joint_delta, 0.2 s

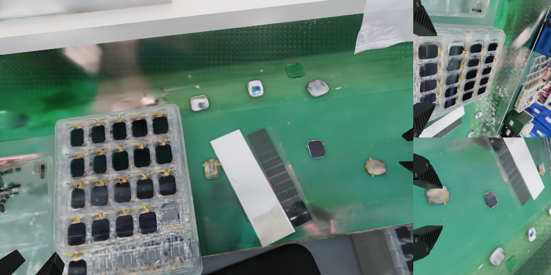R joints 51 -31 -51 -128 -5 21 77, 258 -419 82, 37 46 -80, 82 -57 5, 59. L joints 27 16 56 -150 19 86 -72, 282 325 165, 62 -56 -55, -33 -82 47, 97. Camera 174 68 753, 35 -12 -93, -32 -95 0

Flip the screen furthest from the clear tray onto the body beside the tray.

R504417562531536460518495 L500534540533766534691491
